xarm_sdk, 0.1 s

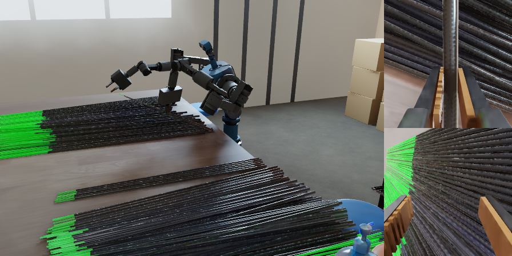R 816 -371 161, 81 -5 -58, -57 -30 -77, 45. L 479 252 158, 14 -28 -95, -88 -47 1, 9. Base. Camera 730 2212 770, -19 -92 -34, -98 20 0
right.set_servo_cartesian([816.3, -371.3, 160.6, -127.4, -15.6, -81.8])
right.set_gripper_position(567)
left.set_servo_cartesian([479.0, 252.3, 157.8, 179.6, -18.3, -61.6])
left.set_gripper_position(111)
base.move(0.0, 0.0, 0.0)

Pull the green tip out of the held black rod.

right.set_servo_cartesian([807.2, -356.6, 158.1, -128.3, -15.4, -81.3])
right.set_gripper_position(578)
left.set_servo_cartesian([478.9, 252.1, 157.5, 179.6, -18.2, -61.6])
left.set_gripper_position(0)
